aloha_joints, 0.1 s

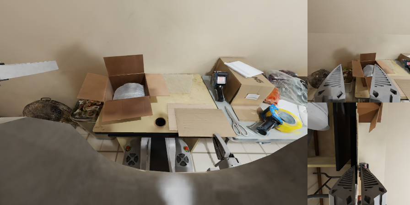R joints -145 -9 5 -104 -80 2 -45, 44 -296 6, 100 0 -2, 2 0 100, 18. L joints 139 8 -139 -167 -141 65 3, 15 338 416, 94 1 -35, 2 -100 2, 119. Base. Head 0 45. Camera -240 24 550, 70 1 -71, 1 -100 0
[2.423, 0.143, -2.426, -2.920, -2.459, 1.140, 0.053, 0.99, -2.530, -0.155, 0.087, -1.823, -1.397, 0.041, -0.779, 0.15, 0.000, 0.000, 0.000, 0.000, 0.790]

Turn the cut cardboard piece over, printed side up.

[2.423, 0.143, -2.426, -2.920, -2.459, 1.140, 0.053, 0.99, -2.525, -0.156, 0.087, -1.824, -1.397, 0.041, -0.774, 0.15, 0.000, 0.000, -0.001, 0.000, 0.790]
